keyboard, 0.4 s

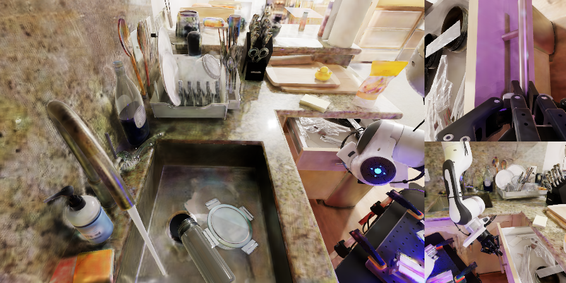R 586 605 523, 50 63 59, -2 69 -72, 12. Camera 669, 1 68 73, 100 -2 0

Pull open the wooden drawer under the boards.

> r1 z18
